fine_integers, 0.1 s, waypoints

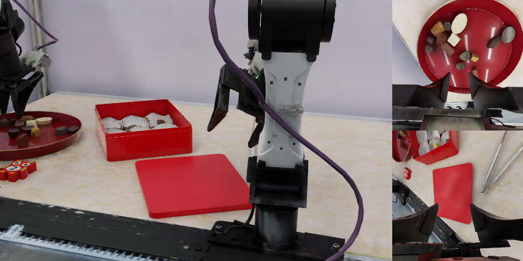R 235 -182 113, 40 62 -68, 45 -78 -44, 86. L 344 400 72, 29 -3 -96, -17 -99 -2, 49. Camera -683 -397 435, 90 28 -32, 30 -95 0
23459,-18208,11332,-24040,-4238,-7275,8599,34442,40048,7230,30902,-2655,4595,4870

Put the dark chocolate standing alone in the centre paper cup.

23526,-18167,11386,-24055,-4256,-7274,8585,34123,40080,6930,30692,-2435,4517,4916
